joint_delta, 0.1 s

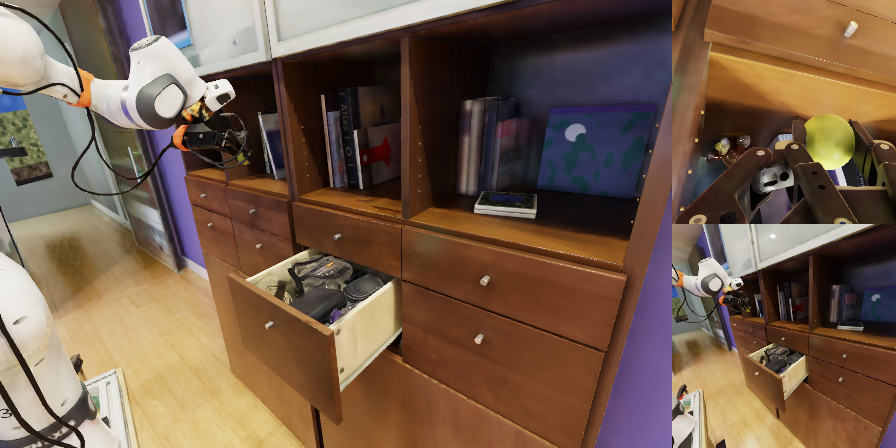R joints 12 -24 15 -135 10 153 -5, 513 273 107, 57 29 -77, -45 89 0, 36. Camera 166 -613 238, 55 76 -35, 79 -61 -8

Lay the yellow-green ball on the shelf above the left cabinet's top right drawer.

R499505501502499503500464
